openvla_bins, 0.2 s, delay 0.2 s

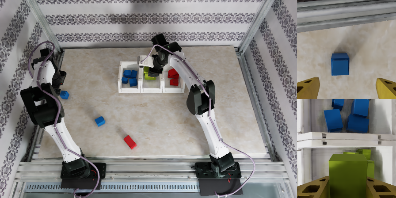R 8 -151 1053, -42 25 88, 2 -96 28, 31. L -467 -66 1034, -23 34 91, 13 -92 37, 63. Camera 960, -1 -49 -87

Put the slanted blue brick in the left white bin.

134 123 131 141 146 145 0 128 139 143 117 131 126 173
